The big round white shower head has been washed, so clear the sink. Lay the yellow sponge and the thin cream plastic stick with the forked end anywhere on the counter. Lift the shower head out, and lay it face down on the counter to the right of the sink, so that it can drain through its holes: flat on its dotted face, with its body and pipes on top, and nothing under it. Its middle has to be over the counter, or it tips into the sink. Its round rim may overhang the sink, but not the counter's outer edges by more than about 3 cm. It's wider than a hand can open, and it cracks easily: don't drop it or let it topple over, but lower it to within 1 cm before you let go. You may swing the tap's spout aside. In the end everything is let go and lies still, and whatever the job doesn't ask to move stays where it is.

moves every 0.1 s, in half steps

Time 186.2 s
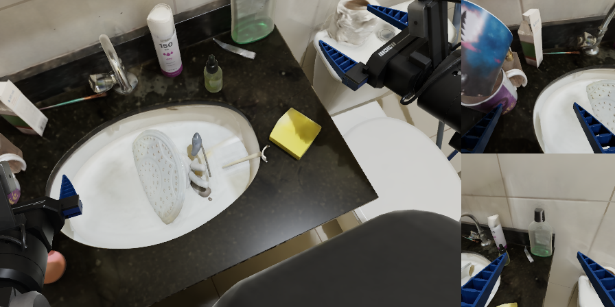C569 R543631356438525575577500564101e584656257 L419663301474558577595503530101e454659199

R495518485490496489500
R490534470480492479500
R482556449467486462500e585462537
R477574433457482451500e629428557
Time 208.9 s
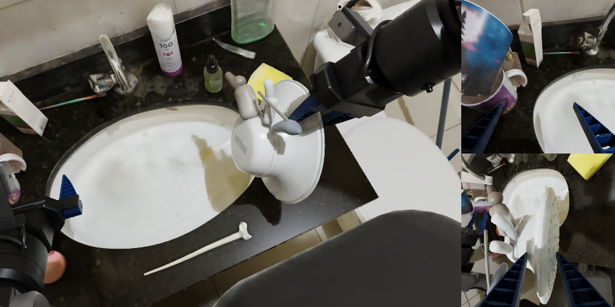C569 R525638316438578494577563514041e619569285 L419663301474558577595503530101e454659199

R566570507485532549490
R574576505488524551490
R573578507492524551490
R576586513495526555490
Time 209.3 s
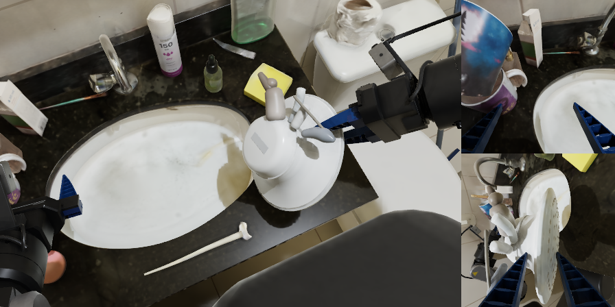C569 R533647315417556495556583503041e625572278 L419663301474558577595503530101e454659199

R578594514497528556490
R577600516499528556490e473566568
R574598521502528550490e469586570
R568596520505526543490e472602562
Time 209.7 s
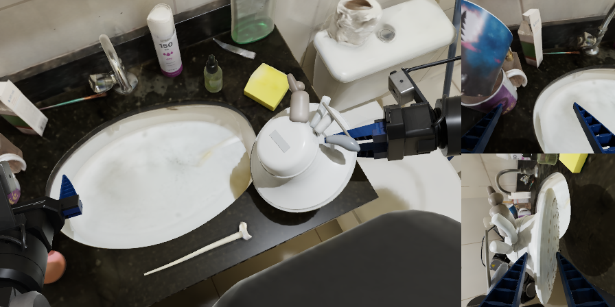C569 R540657317404528503528596499041e622580286 L419663301474558577595503530101e454659199

R556586508503518530490e477604542
R535564488494506517490
R515532490497502517490
R514530492498500511490
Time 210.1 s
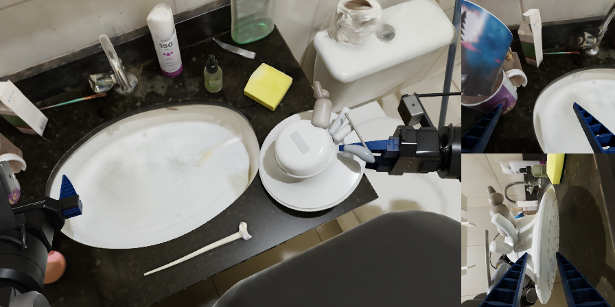C569 R547668317401514508514599498041e618596292 L419663301474558577595503530101e454659199

R514528492499500506490
R513526494500500504490e505542484
R515530495498500503490e508544479
R517532494498502503490
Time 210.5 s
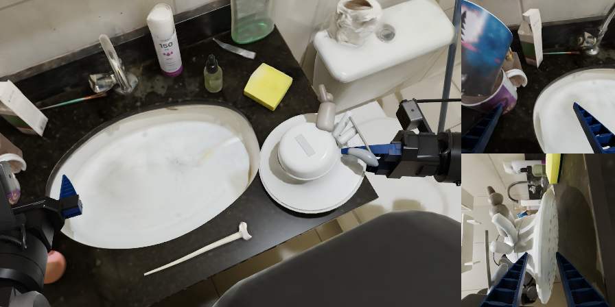C569 R548671317401508508508600499041e618604290 L419663301474558577595503530101e454659199

R514524492
R510516492
R506510494
R506510494
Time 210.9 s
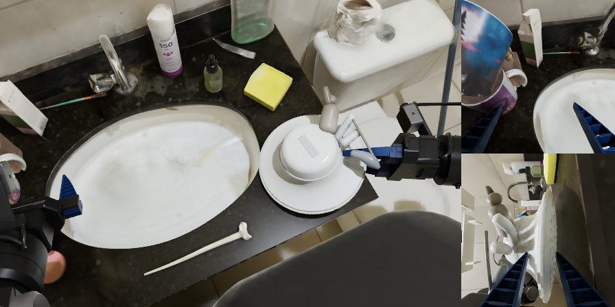C569 R549672317401507509507600498040e617606290 L419663301474558577595503530101e454659199

R506510494
R506510494
R504508493
R503506495
R502506497
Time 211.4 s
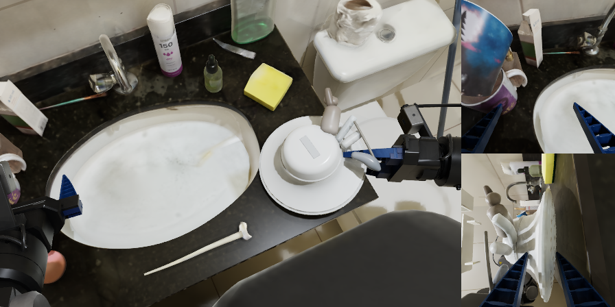C569 R549673317401508509508600498040e617606290 L419663301474558577595503530101e454659199

R502504497
hold
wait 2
R501504498499500497490
R501508498500500496490
